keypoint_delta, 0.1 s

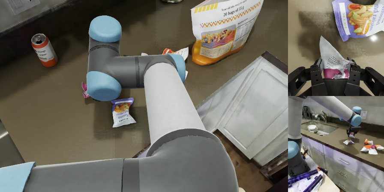R -151 698 447, -20 98 3, -12 0 -99, 48. Camera 746, 0 85 52, 100 1 0

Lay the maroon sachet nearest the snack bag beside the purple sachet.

R499503500496500459505500538
